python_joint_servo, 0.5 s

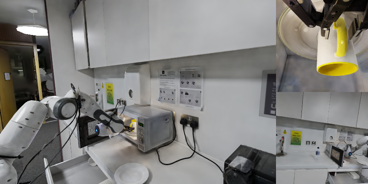R joints -1 37 3 -90 -158 156 -19, 850 9 95, 96 -13 -25, 13 99 -1, 40. Camera -84 -735 568, 81 58 -14, 58 -82 -3
arm.servo_j([-0.023, 0.645, 0.056, -1.567, -2.755, 2.724, -0.338])
arm.gripper.move(0.040)

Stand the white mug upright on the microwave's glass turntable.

arm.servo_j([-0.025, 0.643, 0.058, -1.560, -2.757, 2.726, -0.333])
arm.gripper.move(0.039)
